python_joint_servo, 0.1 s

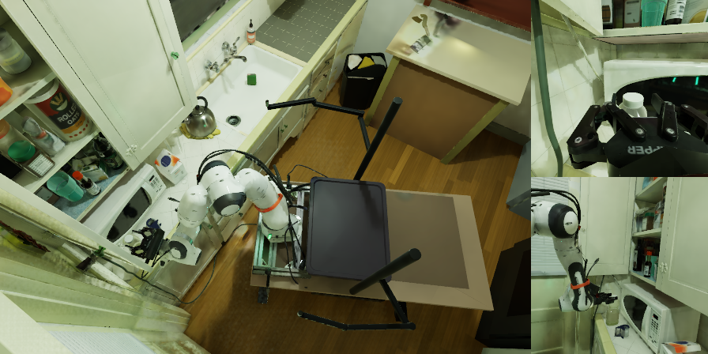R joints 16 23 13 -132 -141 108 -20, 652 200 210, 99 -15 -2, -15 -99 0, 70. Camera -25 549 1644, 5 -46 -89, -99 -11 0
arm.servo_j([0.281, 0.403, 0.231, -2.299, -2.458, 1.887, -0.349])
arm.gripper.move(0.070)

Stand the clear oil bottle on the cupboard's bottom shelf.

arm.servo_j([0.273, 0.398, 0.224, -2.296, -2.486, 1.928, -0.350])
